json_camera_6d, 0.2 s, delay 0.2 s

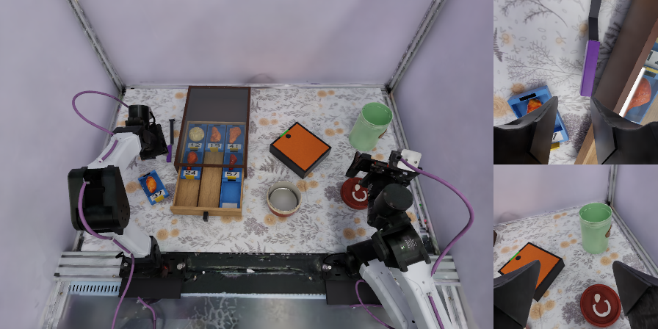R 335 -15 776, 23 -84 50, 97 25 -4, 87. L -304 -40 1033, -3 0 100, 96 -29 3, 40. Camera 966, -2 -49 -87
{"right": {"position": [0.335, -0.015, 0.776], "rotation": [0.086, -0.492, -0.867, 0.968, 0.246, -0.044], "gripper": 0.087}, "left": {"position": [-0.304, -0.040, 1.033], "rotation": [-0.286, -0.958, -0.009, 0.958, -0.286, 0.029], "gripper": 0.040}}

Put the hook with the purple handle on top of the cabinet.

{"right": {"position": [0.335, -0.015, 0.776], "rotation": [0.086, -0.491, -0.867, 0.968, 0.245, -0.043], "gripper": 0.087}, "left": {"position": [-0.292, -0.067, 1.049], "rotation": [-0.177, -0.984, 0.005, 0.976, -0.176, -0.130], "gripper": 0.039}}
